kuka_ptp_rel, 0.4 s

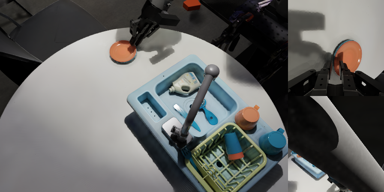R joints -228 -51 93 20 70 57, 550 -285 32, 55 -10 -83, 82 -14 56, 17. Camera 925 178 753, -30 -34 -89, -75 67 0

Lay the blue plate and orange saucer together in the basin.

PTP_REL {A1 -0.05, A2 -0.03, A3 -0.05, A4 0.09, A5 -0.01, A6 -0.03}
